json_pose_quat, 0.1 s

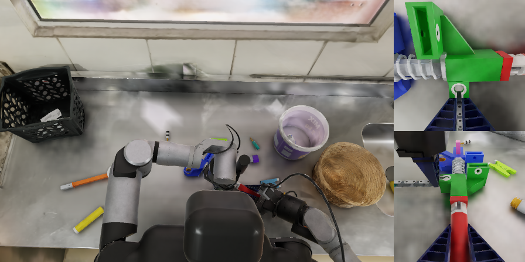R 273 -161 28, 45 78 -43, 86 -50 0, 24. L 285 -54 29, 2 0 -100, -51 -86 -1, 9. Camera 7 32 1181, 40 0 -92, 3 -100 1
{"right": {"position": [0.273, -0.161, 0.028], "rotation": [0.267, -0.734, -0.420, -0.462], "gripper": 0.024}, "left": {"position": [0.285, -0.054, 0.029], "rotation": [0.001, -0.964, 0.265, -0.011], "gripper": 0.009}}

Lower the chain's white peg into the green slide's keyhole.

{"right": {"position": [0.273, -0.162, 0.028], "rotation": [0.267, -0.735, -0.420, -0.461], "gripper": 0.000}, "left": {"rotation": [0.001, -0.964, 0.265, -0.010], "gripper": 0.000}}
